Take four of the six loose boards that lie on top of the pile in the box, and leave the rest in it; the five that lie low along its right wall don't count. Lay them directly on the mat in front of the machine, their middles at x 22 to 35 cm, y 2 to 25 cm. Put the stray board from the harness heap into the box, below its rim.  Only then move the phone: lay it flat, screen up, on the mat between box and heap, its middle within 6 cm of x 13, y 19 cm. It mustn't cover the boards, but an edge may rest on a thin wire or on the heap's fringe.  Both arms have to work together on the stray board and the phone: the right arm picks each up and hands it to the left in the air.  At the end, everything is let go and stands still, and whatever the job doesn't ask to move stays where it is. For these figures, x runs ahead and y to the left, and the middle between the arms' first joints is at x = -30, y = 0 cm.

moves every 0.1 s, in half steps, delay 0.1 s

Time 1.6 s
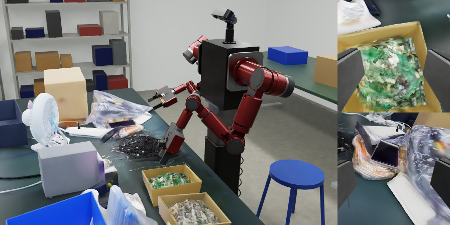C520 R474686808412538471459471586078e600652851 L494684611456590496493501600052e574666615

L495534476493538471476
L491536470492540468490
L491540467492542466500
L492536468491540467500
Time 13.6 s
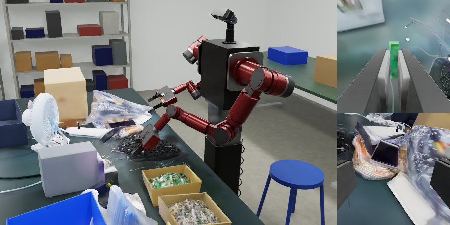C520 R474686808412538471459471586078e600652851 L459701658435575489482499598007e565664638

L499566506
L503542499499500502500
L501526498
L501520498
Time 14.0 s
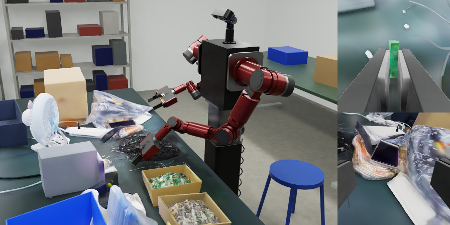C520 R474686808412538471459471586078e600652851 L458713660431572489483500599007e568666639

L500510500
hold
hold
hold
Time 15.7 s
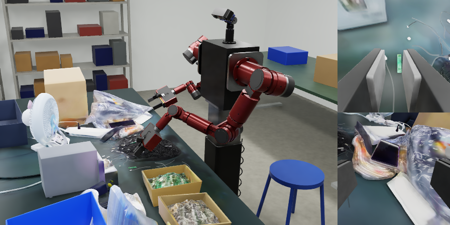C520 R474686808412538471459471586078e600652851 L463698656437577487479499598017e566664639

L572490428516476468500
L577498424518474464500
L577500424518474464500
L578500422517474466500
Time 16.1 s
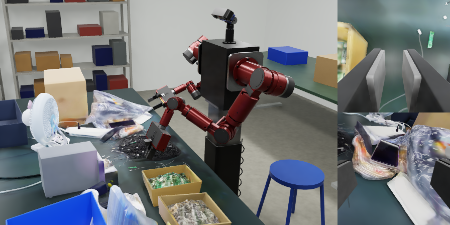C520 R474686808412538471459471586078e600652851 L480696640462592488460495592017e565663637

L578498422517474466500
L574498424517476466500
L570498427516476468500
L548498447510482478500
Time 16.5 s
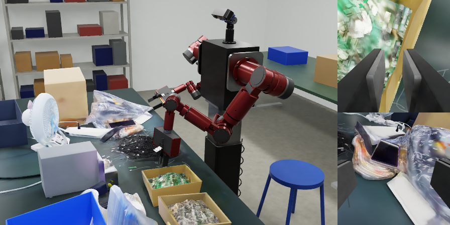C520 R474686808412538471459471586078e600652851 L497697624491599496442498581017e562660632

L528498465507490488500
L514500483504494493500
L501498494
hold
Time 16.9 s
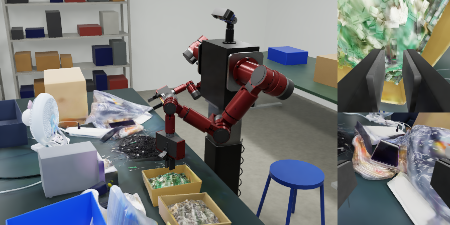C520 R474686808412538471459471586078e600652851 L503696618500600500436500577017e561658629

hold
hold
L500510500
L500518500
L503526499
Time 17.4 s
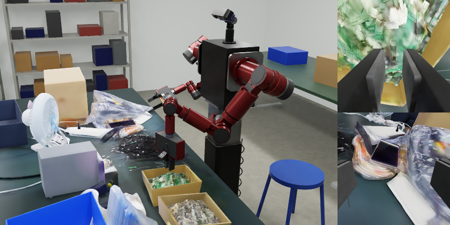C520 R474686808412538471459471586078e600652851 L503698618500600500436500577017e561659629

L501532498
L503526499
L503518499
L500514500
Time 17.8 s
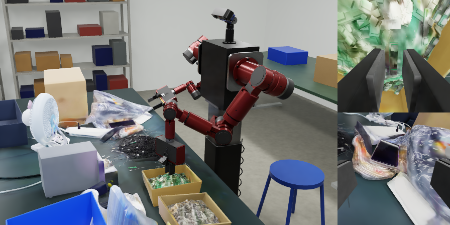C520 R474686808412538471459471586078e600652851 L503703617500600500436500577017e563660628

L500510500
L500506500
hold
hold
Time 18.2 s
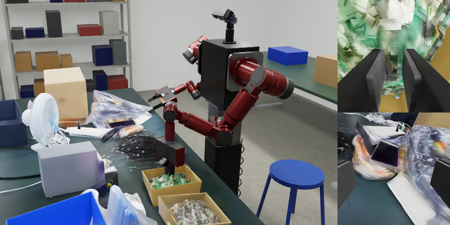C520 R474686808412538471459471586078e600652851 L503705617500600500436500577017e563661628

hold
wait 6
L500500500500502500489
L500500500500500500489
L500500500
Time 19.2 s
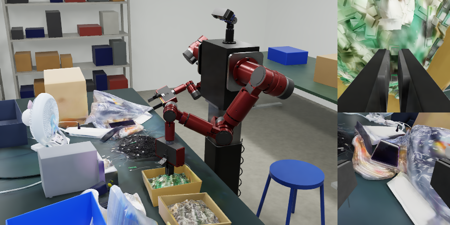C520 R474686808412538471459471586078e600652851 L503705617500600500436500577008e563661628

hold
hold
L500496500
L500492500
L500486500
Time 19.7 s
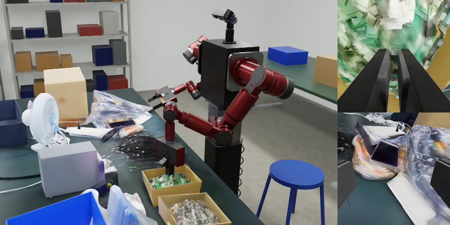C520 R474686808412538471459471586078e600652851 L503704617500600500436500577007e563661628

L500482500
L498490499
hold
hold
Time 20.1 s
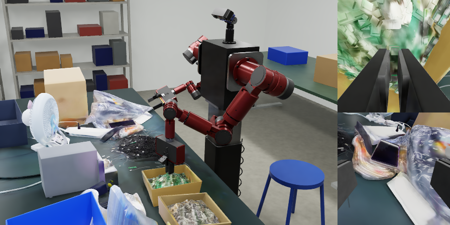C520 R474686808412538471459471586078e600652851 L503702617500600500436500577007e563660628

hold
L496486503497508505500
L493472505494514510500
L466478520494520515500
L441486536492526518500
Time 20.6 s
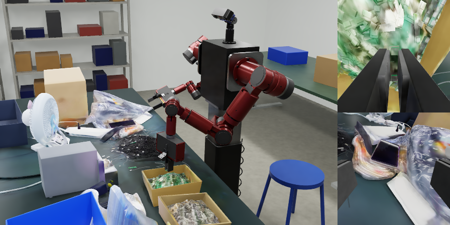C520 R474686808412538471459471586078e600652851 L501699619494600498442499582007e563660629

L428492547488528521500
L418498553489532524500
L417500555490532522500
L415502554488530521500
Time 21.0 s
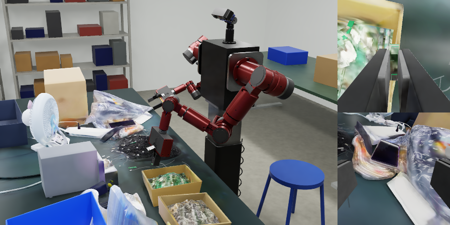C520 R474686808412538471459471586078e600652851 L484697629476597493462497593007e561659630

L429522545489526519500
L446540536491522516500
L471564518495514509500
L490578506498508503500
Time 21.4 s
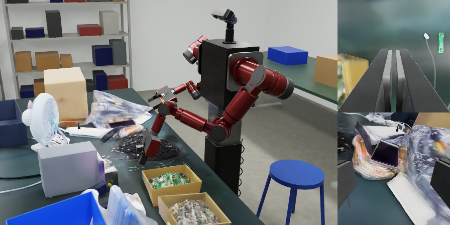C520 R474686808412538471459471586078e600652851 L469703638461592493480499598003e560658632

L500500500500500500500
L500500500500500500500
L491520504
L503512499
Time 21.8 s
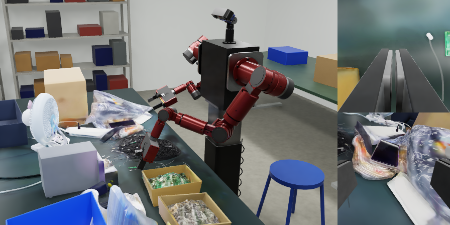C520 R474686808412538471459471586078e600652851 L468709639459591494482499598003e561660631

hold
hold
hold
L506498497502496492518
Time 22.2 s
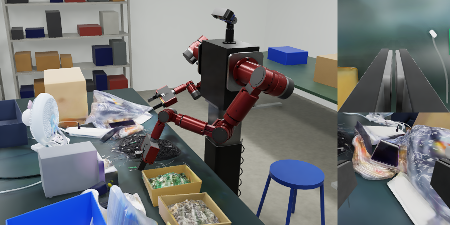C520 R474686808412538471459471586078e600652851 L468710638460591493482499598003e561659631

L513496493504490484518
L516488488506484473500
L520486484508480465500
L512484486507484474500
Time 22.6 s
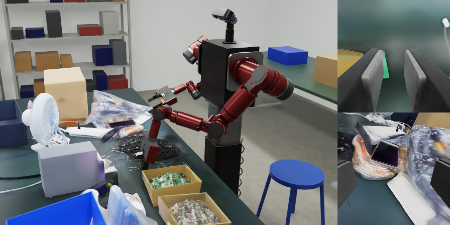C520 R474686808412538471459471586078e600652851 L472710636477597494473500596021e555653632

L506486490505490482500
L503492495501494489500
L498494499
hold
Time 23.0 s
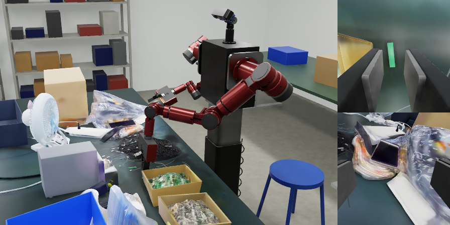C520 R474686808412538471459471586078e600652851 L474708635489599496467501594021e549644632

hold
hold
L499500502500510500528
L498500503500522500528
L497502505500538500512
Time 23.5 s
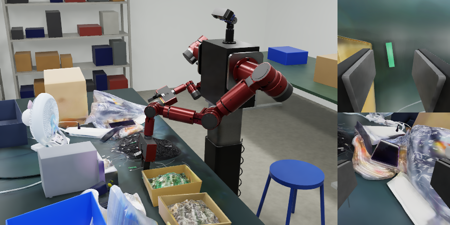C520 R474686808412538471459471586078e600652851 L474708635489599496472501596043e548644632

L495502509500550500500
L495502509497552501500
L498502508497554501500
L500502504500554500500
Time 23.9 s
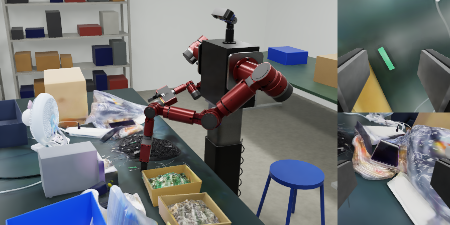C520 R474686808412538471459471586078e600652851 L473708637488599500511501599049e548643629

L500502500500552500500
L500504496498552499500
L502506492498552499500
L502504492497554501500
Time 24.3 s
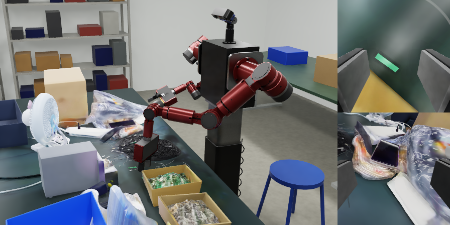C520 R474686808412538471459471586078e600652851 L473709638489599505551501586049e547642626

L502504492497554501500
L504506493498552499500
L504506493498552499500
L502516492500538500500
